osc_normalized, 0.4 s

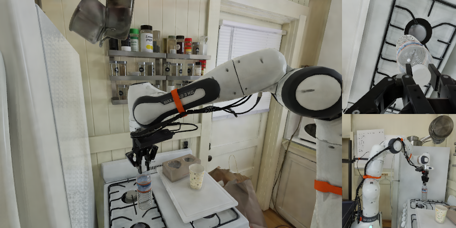R 557 241 283, 0 -2 -100, 4 100 -2, 28. Camera 28 553 659, 74 -64 -23, -65 -76 1

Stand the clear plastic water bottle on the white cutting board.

[0.035, -0.300, -0.017, -0.001, 0.000, -0.001, 0.99]
